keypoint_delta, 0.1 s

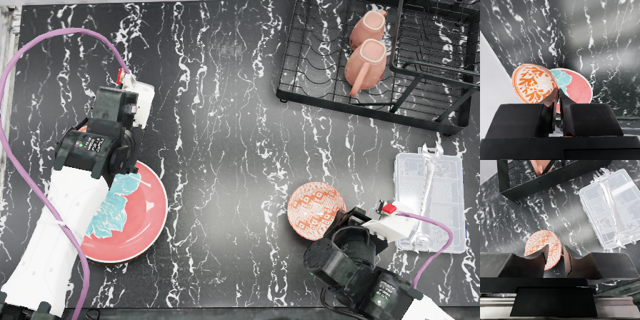R 208 913 124, 24 52 82, 88 24 -41, 35. L -224 879 236, -10 91 40, 95 20 -23, 4. Camera 1025, 0 97 25, 100 0 0

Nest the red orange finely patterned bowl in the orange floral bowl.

R500500500504501498497499502 L514479460480496507488496500
